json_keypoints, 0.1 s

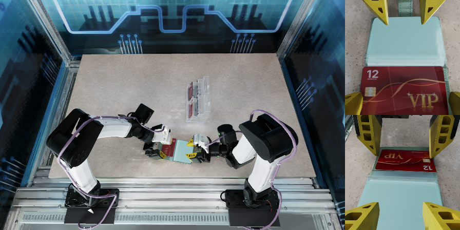R 195 -70 28, 13 91 -38, 99 -13 2, 41. L 213 29 27, -12 -69 -71, -99 17 0, 85. Camera -169 -12 933, 51 1 -86, 1 -100 -1
{"right": {"points": [179.5, -180.0, 73.5, 164.6, -66.1, 27.1, 225.2, -74.2, 28.2]}, "left": {"points": [228.0, 111.4, 112.3, 161.8, 37.7, 26.7, 265.0, 19.6, 26.5]}}

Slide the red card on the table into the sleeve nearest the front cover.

{"right": {"points": [178.5, -181.4, 71.4, 162.4, -68.2, 23.8, 223.6, -76.2, 23.9]}, "left": {"points": [227.6, 108.8, 111.9, 163.6, 35.2, 25.6, 262.9, 17.9, 25.6]}}
